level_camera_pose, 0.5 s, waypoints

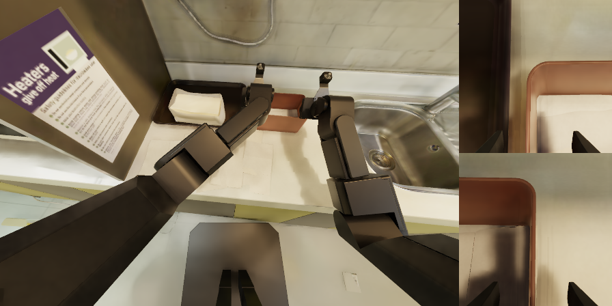R 294 401 418, 8 72 69, 99 -1 -10, 44. L 97 402 467, 8 73 68, 99 1 -12, 44. Base. Camera 493, 0 87 50, 100 0 0
R574600355508572569599499490044 L524600367508573568599501488044 B500500500

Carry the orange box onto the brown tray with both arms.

R574600354508572569599499489000 L524600367507573568599500489000
